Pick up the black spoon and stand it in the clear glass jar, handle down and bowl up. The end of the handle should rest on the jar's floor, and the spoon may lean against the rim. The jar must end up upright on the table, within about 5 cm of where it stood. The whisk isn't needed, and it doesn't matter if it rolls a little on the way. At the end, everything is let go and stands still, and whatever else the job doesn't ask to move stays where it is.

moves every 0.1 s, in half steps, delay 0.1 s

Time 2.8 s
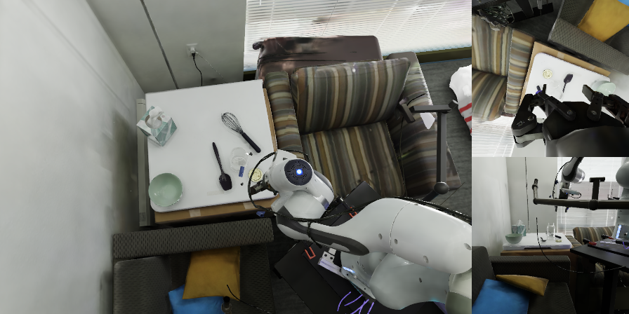C574 R525762299485598512412493454087e612633236

R441548529508510501500
R438554527506510500500
R433556531508510501500
R425562534510512501500
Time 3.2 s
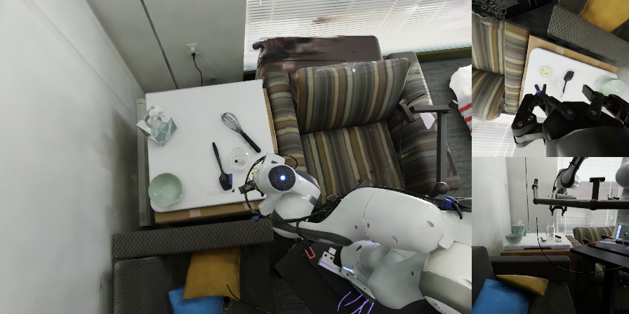C574 R517770302487598517410496457087e603635245

R438550527508510501500
R436556527508510503500
R433560529508510503500
R425566530510510501500
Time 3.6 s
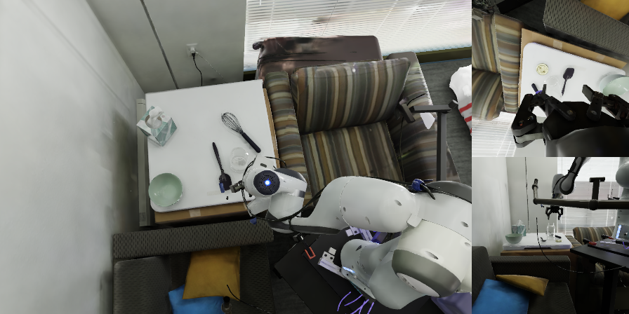C574 R509778305488597522408497461087e594640253

R438552525508508501500
R436558527510508501500
R435562529510508503500
R435566531512510503500
